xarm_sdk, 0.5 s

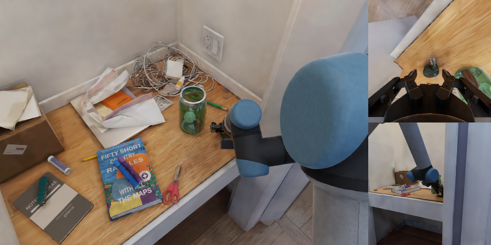R 641 10 30, 46 -17 -87, 34 94 0, 71. Camera 145 342 759, 61 -20 -76, -32 -95 0
arm.set_servo_cartesian([641.1, 9.7, 30.3, -179.7, 29.7, 160.1])
arm.set_gripper_position(714)

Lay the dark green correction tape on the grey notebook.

arm.set_servo_cartesian([649.9, 8.0, 20.8, -180.0, 29.9, 160.0])
arm.set_gripper_position(712)
